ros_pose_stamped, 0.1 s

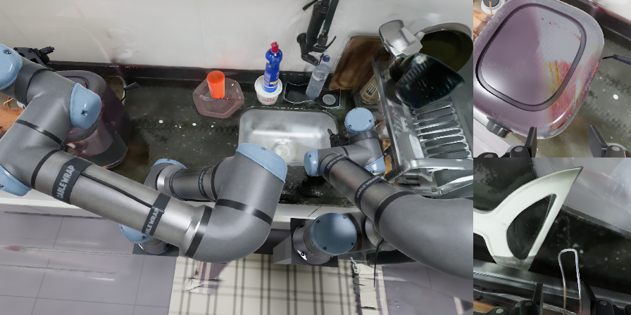R 373 -462 82, 23 -41 -88, 91 42 4, 40. L 271 479 389, 34 23 -91, 55 -84 -1, 53. Camera -125 -11 1005, 40 2 -91, 6 -100 0
right_pose: {position: {x: 0.3726, y: -0.4622, z: 0.0820}, orientation: {x: 0.525, y: 0.816, z: -0.113, w: 0.215}}
right_gripper: {position: 0.0402}
left_pose: {position: {x: 0.2707, y: 0.4795, z: 0.3886}, orientation: {x: -0.937, y: -0.278, z: -0.201, w: 0.066}}
left_gripper: {position: 0.0533}

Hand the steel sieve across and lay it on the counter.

right_pose: {position: {x: 0.3677, y: -0.4493, z: 0.0724}, orientation: {x: 0.459, y: 0.865, z: -0.042, w: 0.201}}
right_gripper: {position: 0.0397}
left_pose: {position: {x: 0.2706, y: 0.4795, z: 0.3886}, orientation: {x: -0.937, y: -0.279, z: -0.201, w: 0.065}}
left_gripper: {position: 0.0542}
